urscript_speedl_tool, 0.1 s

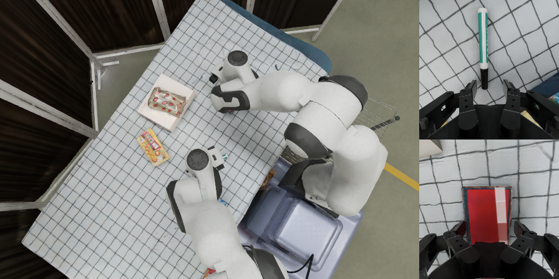R 68 1263 407, -5 99 -10, 64 11 76, 85. L -46 1236 87, 0 100 -2, 44 -2 -90, 46. Camera 1283, -1 99 17, 100 1 0

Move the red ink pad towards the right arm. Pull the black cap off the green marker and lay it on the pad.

speedl(in_tool([-0.001, -0.018, 0.005, 0.00, 0.00, 0.00]), a=5) # right
rq_move(0) # right
speedl(in_tool([-0.002, 0.001, 0.028, 0.01, -0.02, 0.01]), a=5) # left
rq_move(117) # left
